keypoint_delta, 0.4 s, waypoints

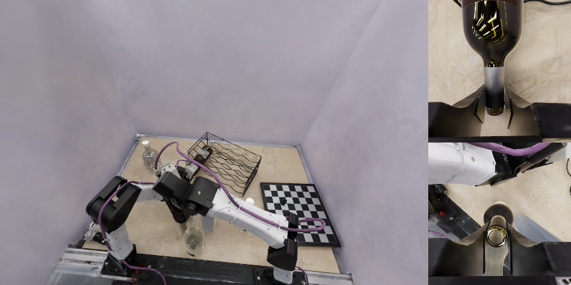R -116 606 272, -40 79 47, 76 0 64, 29. L -150 846 504, 21 66 72, 84 27 -48, 27. Camera 873, 2 72 70, 100 -3 0

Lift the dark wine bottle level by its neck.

R507459521515503502468502469 L501496506479493512525507486
